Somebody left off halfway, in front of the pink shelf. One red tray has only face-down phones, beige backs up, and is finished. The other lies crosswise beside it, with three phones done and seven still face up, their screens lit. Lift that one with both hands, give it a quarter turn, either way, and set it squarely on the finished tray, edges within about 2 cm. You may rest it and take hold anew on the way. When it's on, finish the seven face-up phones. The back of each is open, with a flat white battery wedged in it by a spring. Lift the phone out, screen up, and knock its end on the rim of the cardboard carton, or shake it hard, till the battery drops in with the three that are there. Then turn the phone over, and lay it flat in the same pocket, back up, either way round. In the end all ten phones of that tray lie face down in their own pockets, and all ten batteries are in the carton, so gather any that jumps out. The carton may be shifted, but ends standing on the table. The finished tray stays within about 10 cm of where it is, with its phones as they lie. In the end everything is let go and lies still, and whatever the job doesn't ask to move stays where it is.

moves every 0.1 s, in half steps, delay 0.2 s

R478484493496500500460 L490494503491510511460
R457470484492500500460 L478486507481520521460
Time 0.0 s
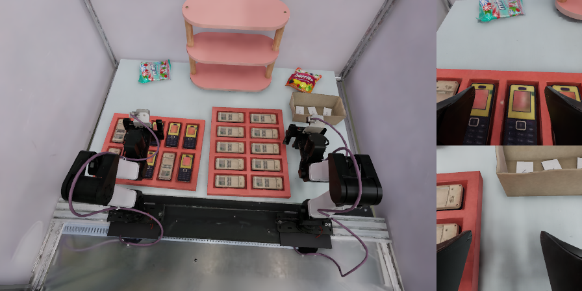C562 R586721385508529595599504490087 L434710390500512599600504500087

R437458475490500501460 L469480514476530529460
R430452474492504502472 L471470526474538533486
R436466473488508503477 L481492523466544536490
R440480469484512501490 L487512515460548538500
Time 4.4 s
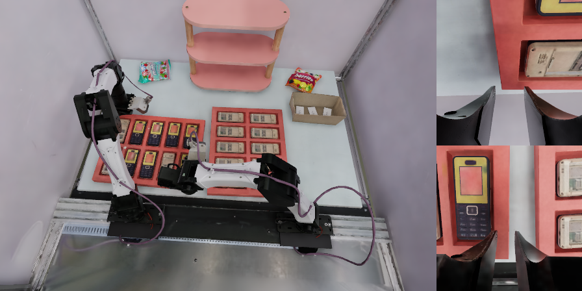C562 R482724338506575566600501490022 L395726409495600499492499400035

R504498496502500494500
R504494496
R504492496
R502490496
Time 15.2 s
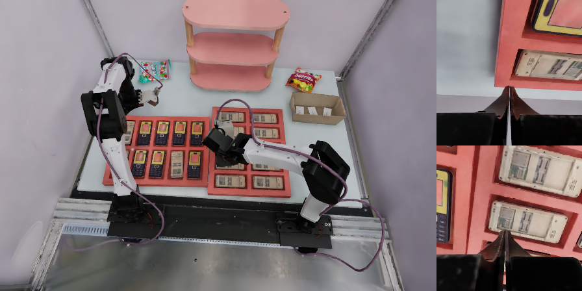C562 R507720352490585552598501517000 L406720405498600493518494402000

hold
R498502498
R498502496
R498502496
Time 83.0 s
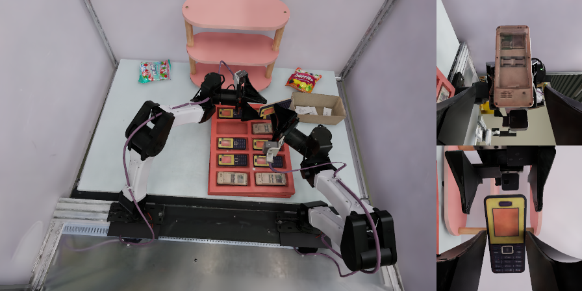C562 R548675376427501569500400501049 L542675380599498490498400501075

R500496500 L498504500498500502460
L500504500498500502460
L500504500498500502460
L500504500
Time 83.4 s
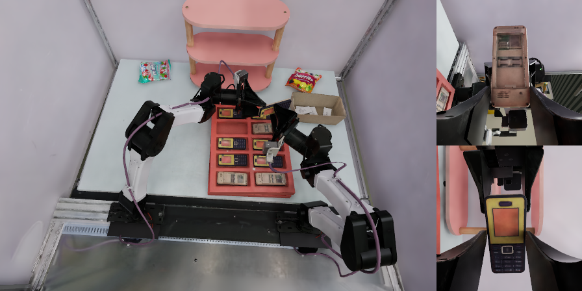C562 R548675376427501569500400502049 L542674380599497490497400501048

L500504500
R502496500502500500520 L500504500
R502496500502500500520 L500504500
R500496500502500500520 L500504500
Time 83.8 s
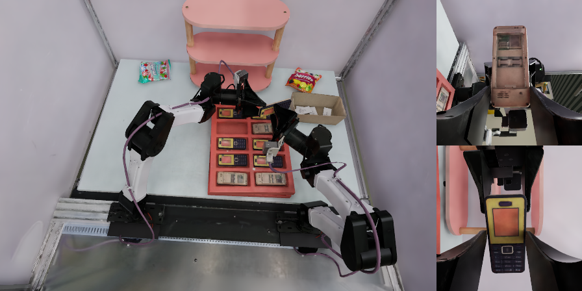C562 R548675376427501569500400502049 L542674380599497490497400501048

hold
R498508498
R502508500
R502508500
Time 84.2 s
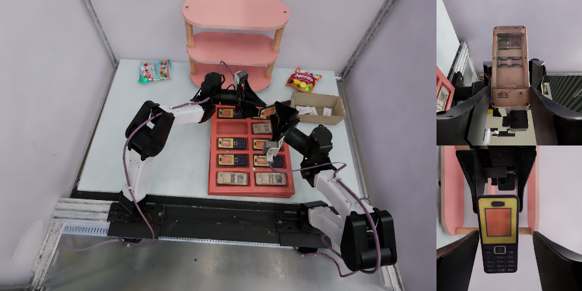C562 R548674376427499569500400499068 L542675380599498490499400503048

R515508485 L482504503518502501490
R526508471 L466512506536504504490
R540518462482500499500 L454520508548506507490
R546524457470502498500 L445528513555508511490
R512564459446500497500 L439520513561510509490
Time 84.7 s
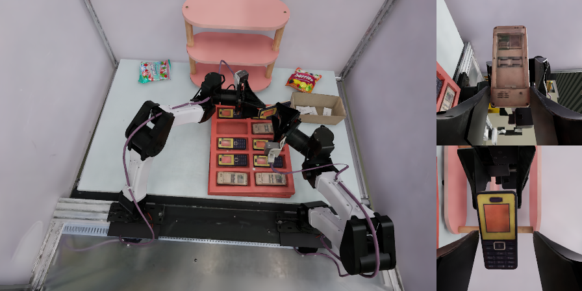C562 R552671374429498570500400498069 L541678380599501489500400492048

R480590463432498496500 L440510507564512507490
R456604464426500496500 L444502501568516504490
R450610467422504494500 L446498499570516504490
R454604470424510494500 L446502501570518504490
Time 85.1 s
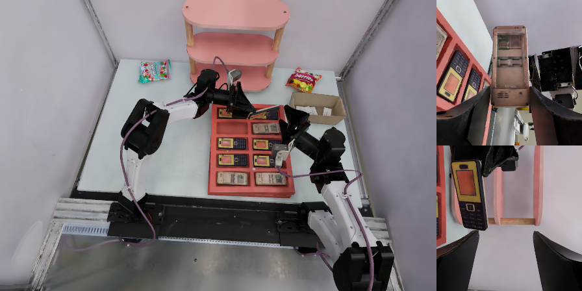C562 R552674368428511569498401515069 L533686384599512489508405468048

R461596476425516492500 L446506501568518506490
R463592478425518492500 L446510503566518506490
R463594480425520492500 L446512501564518507490
R465590480427520490500 L448512501564516505490
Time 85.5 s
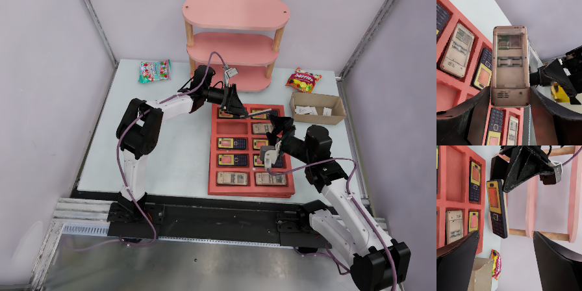C562 R542681363428532562495409542069 L527691387597521488510420441048

R463584476429520490500 L450510505566516504490
R461572474433518492500 L452510507566514504490
R458568472436518493500 L452514509566514506490
R458570470433518492500 L452520509564512507490
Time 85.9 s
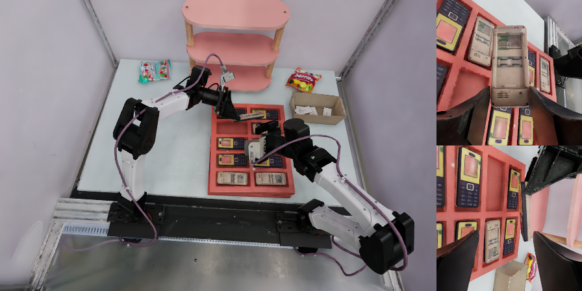C562 R533691361434554552494427568069 L521697388595529489509441420048

R456572468433516492500 L450528507562512507490
R454568468433516492491 L452536505561512509490
R454568466433514492491 L454538504561512509490
R454568462433512492493 L460538504561512509490
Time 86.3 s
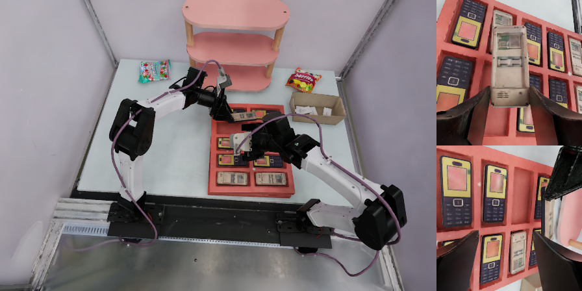C562 R525698360438568539496448585067 L516702390593536494506468406048

R454568458434510494500 L464538502560510507490
R468554458448508495500 L476518503546508504490
R474552457450506497500 L486508507532506500490
R476548457454504496500 L494498508518504497490
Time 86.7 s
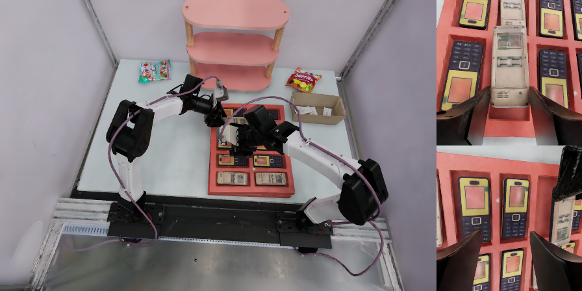C562 R518706359443579524500471596060 L511712390590543498503491400048

R474548463454502498500 L496500502508504496490
R480542463460502498500 L496502496
R490538462468500498500 L496506494
R496532464474500495500 L494508494
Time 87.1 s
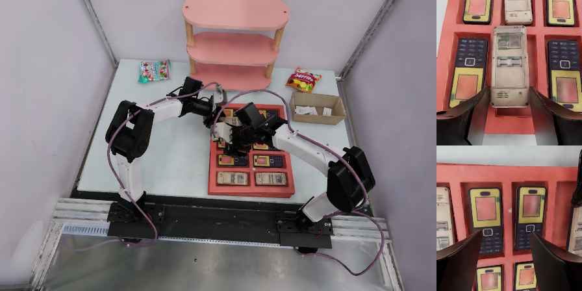C562 R515711357445582514503485599060 L511712392590544501501498400048

R496532470478498495500 L494512492496502498490
R496536470478498495500 L493514490
R498532470480498495500 L493514490
R498530470480498495500 L493516490494502498490
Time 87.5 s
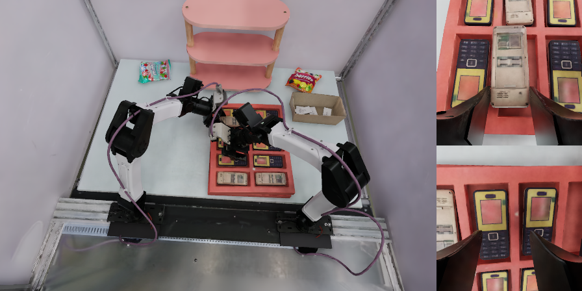C562 R515713357446583511504490599060 L511712392590543501501499400048

R498530470480498495500 L493518490494500498490
R498528470482496497500 L493518490494500498490
R498526470482496497500 L493518490494502498490
R498522470482496497500 L493516490492502498490
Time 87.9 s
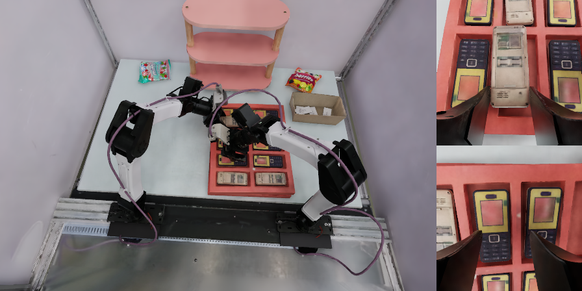C562 R515716356447585509504492600060 L511712392590543501501500400048

R498522472484496497500 L493516490492502498490
R498522472484496497500 L493514490494502498490
R498518472484496499500 L495508490
R498516472484496499500 L500500492
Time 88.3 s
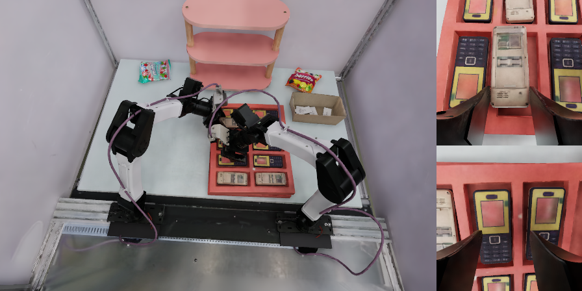C562 R515716356448585508504493600060 L510714392590544501502498400049

R498516472484496499500 L504494494
R500516472486498499500 L502494496
R501516476488498499500 L502496496
R501510482490498499500
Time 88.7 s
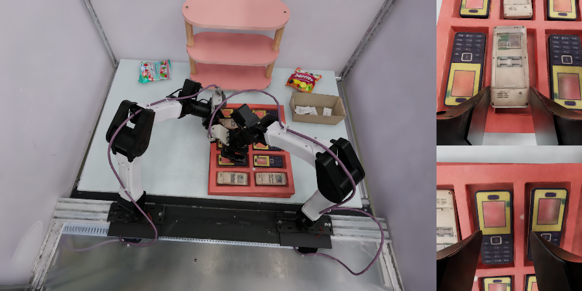C562 R515717355448585506503495600060 L510715391590543500501497400049

R501510486492500498500
R503508490
R502502496
hold
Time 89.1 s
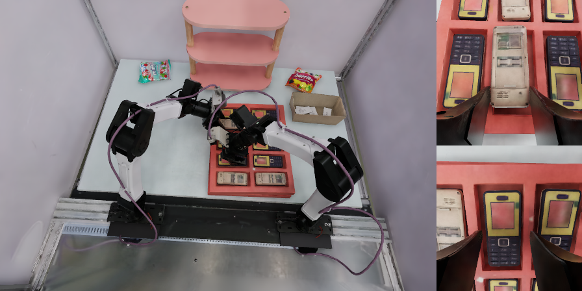C562 R514718353448585501503500600060 L510714391590543499500497400049

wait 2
R500506500 L500498496496500500490
R500512500498498498500 L497500490494500502490
R502524498496498496500 L497502490494500502490
R502534498494500492500 L497504490492500502490
R506548496491500490500 L497510490492500502490
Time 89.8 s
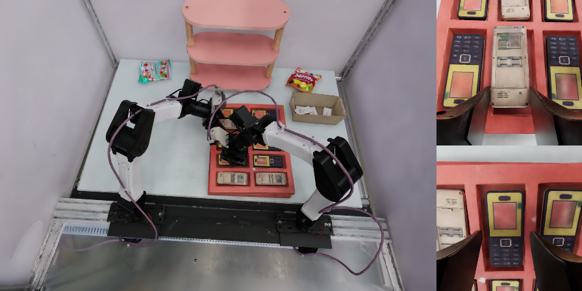C562 R514719352448586501503501600060 L510715391590543499500497400049

R506556496489498491500 L497516490490500505490
R506564498494498494500 L497522490488500505490
R504574498498498496500 L497526490488500505490
R504576498502498500500 L497522490488500505490
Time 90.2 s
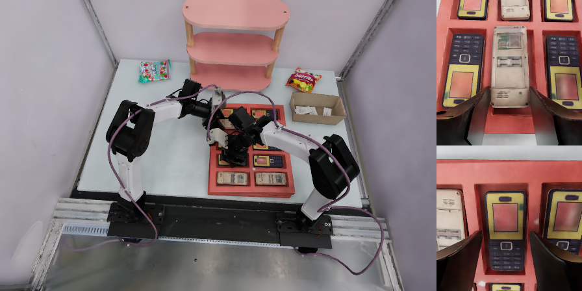C562 R514721352450587499503503600060 L510715391590543499500496400049

R502582500504496502500 L497516490490500505490
R502578500 L497510490492500502514
R502576500 L497510490492500502508
R502568500 L497510490492500502508
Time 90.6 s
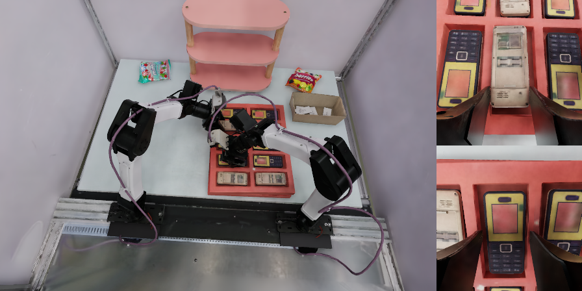C562 R515722352447585502503499600059 L510716390590544498500495400049

R502568500 L498512492492500504500
R502568500 L498512492492500504500
R502568500 L498510494494500504500
R502568500 L498506496
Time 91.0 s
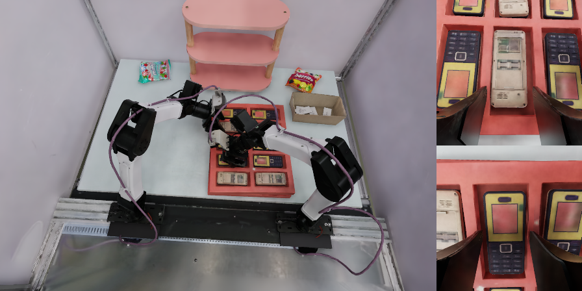C562 R515722352447585502503499600059 L510717390590544497500494400057

R502568500498496496460
R502568500498496496460
R502570494494496496460
R504578494494496492460 L502498504
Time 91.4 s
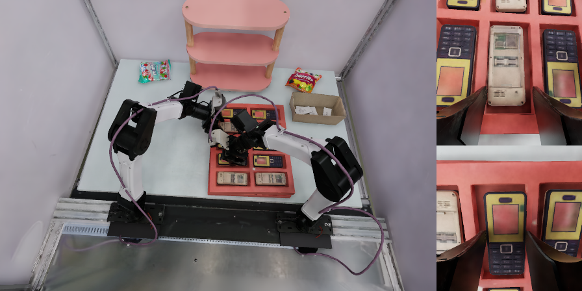C562 R514722353447585503503498600049 L509718389589545496500491400057

R504578496494496494460
R504568496496496494490 L502482506506498498500
R504568496496496494490 L502466506510498495500
R502538496496496496490 L502440508516498493500
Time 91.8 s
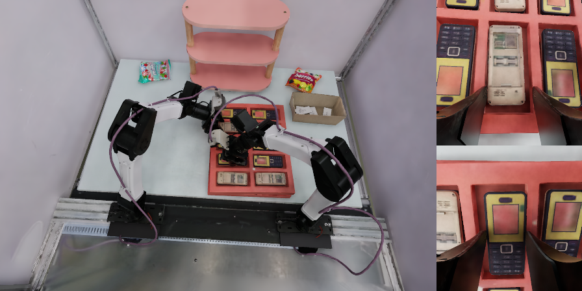C562 R514722353447585503503498600049 L509718389589544496500491400057

R502508496496496496490 L502414508522498491500
R502480496498496496490 L486410509505494488529
R502460496496496496490 L470418510489490485529
R502468496 L472444508485492487522
R500442500 L464454506473490485500
R498422502504496502490 L464450500467490484500
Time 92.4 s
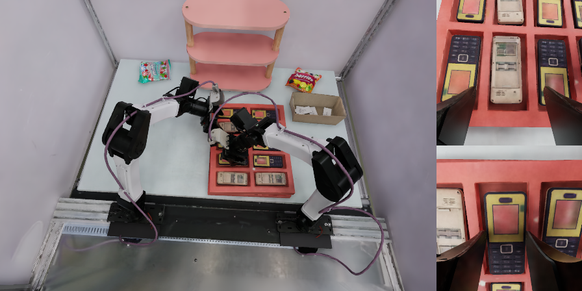C562 R515719352449586500503501600049 L506710390591541498503489401086

R526424507508496494490 L464442494459490480500
R557434509511494487490 L460436494457488480500
R560454507511494487490 L472440494469492484500
R577462518513496481490 L475436489469494482500
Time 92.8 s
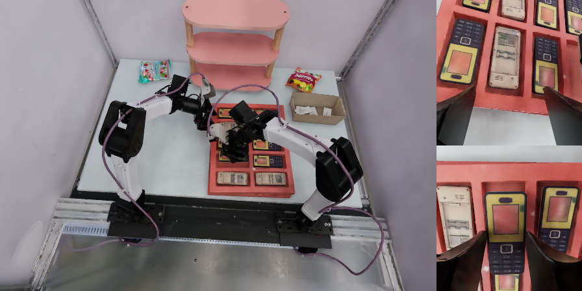C562 R516711351450587499501502600049 L500708390593536498510469405086

R586462535517498477490 L475428485467494482500
R570464538517498481490 L479432489477494483500
R577462546519496479490 L475426487473492483500
R583462550519494475490 L477424483471492482500
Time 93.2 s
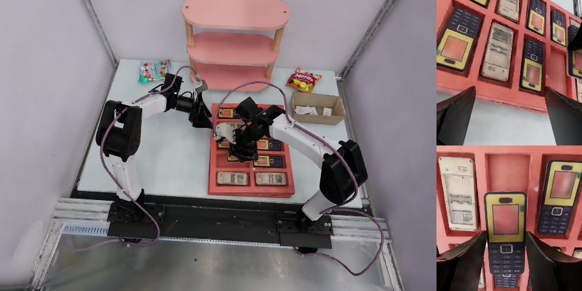C562 R525709353458591499500501600049 L496705389595531496513451414086

R570466544517496479490 L483436481475494483500
R577468552517496475490 L483438477471492484500
R581474552514494471490 L482440471465492484500
R569480546513496475490 L487448477473494485500
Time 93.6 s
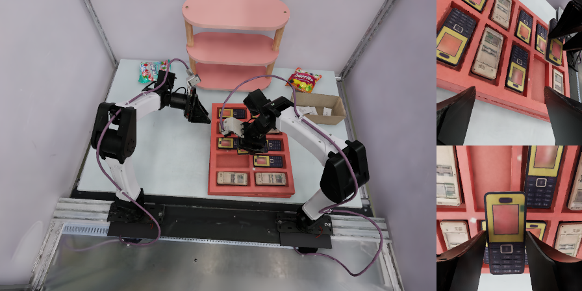C562 R533705358465593503499496600049 L493698388597526497514438423086

R575482556513496473490 L487440477473492483500
R579484558512496469490 L489438475471490482500
R567484550511496473490 L493446476477492485500
R573482558512496471490 L495438478475492483500
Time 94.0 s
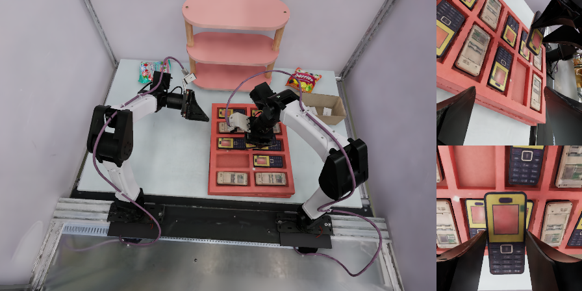C562 R541702364473596506497493600049 L492694384598521498515423438086

R577482560510494469490 L499434478473490483500
R567482554509496473490 L497446478479492485500
R573482560510496469490 L499442478477492485500
R577482562510496467490 L503436478475490483500
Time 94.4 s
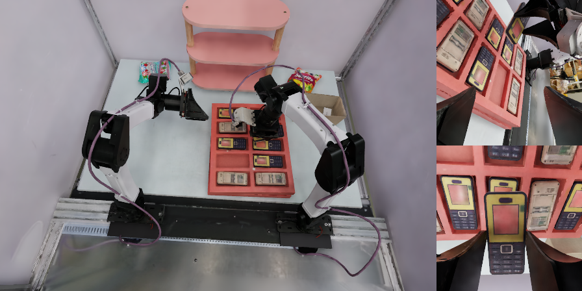C562 R548701372482598510495489599049 L492689381599516500514413454086

R567482550508496472490 L501446480481492487500
R573480560510496469490 L505444476477490487500
R577480562510496467490 L511438477475488485500
R567480554508496472490 L509450479479490487500
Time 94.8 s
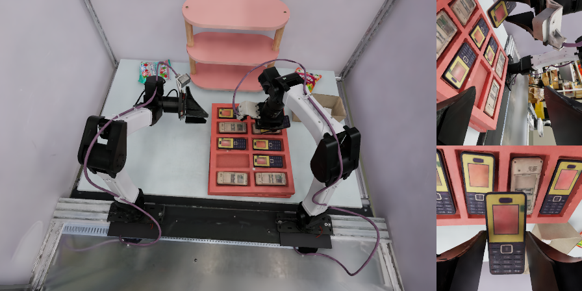C562 R555699379491599512493487599049 L492684378599511502511406468086

R573482560508496470490 L513448479477488487500
R578480564508496466490 L517446479473486487500
R567480552508496470490 L515454481481486489500
R573480560508498468490 L517450479477484487500
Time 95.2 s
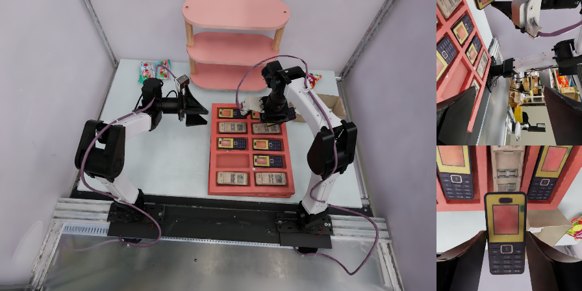C562 R561698388499599515490485598049 L493680375600507504507401486086

R579480562508498466490 L519448481473482487500
R569478556508498470490 L515458485479482489500
R575480562508498468490 L510464493491486490500
R579480562508498464490 L504472502502488492500
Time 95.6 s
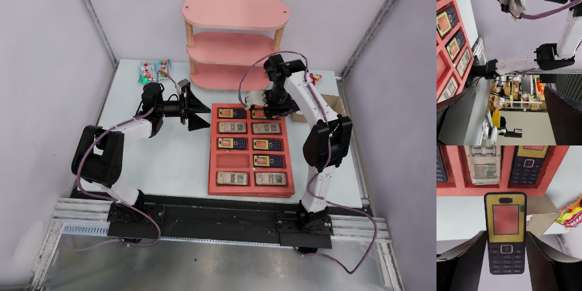C562 R567697397509598519487482598049 L495676371600504508504400504086

R569478554508498468490 L500482506506490494500
R573480554508498468490 L500486504508492496500
R573480550506498468490 L500488502510492497500
R571476554508498468490 L500488500510494497500
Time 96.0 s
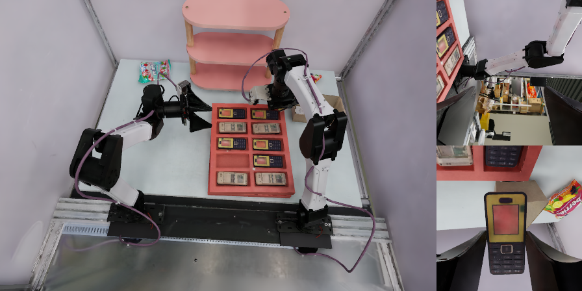C562 R572697404517596521484482597049 L496674371600503509502400507086

R562480541506500472490 L500488498510496497500
R560484531505500474490 L502492498508498498500
R556484527505500476490
R556482529507500476490
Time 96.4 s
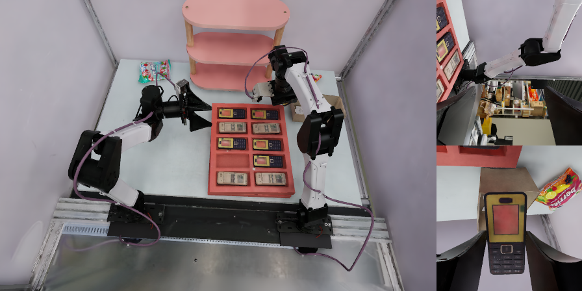C562 R577697411524594524481480596049 L496672371599501512501400503086

R554482529507502476490
R552482527507502478490
R548480529509502479490
R550480527507502480490
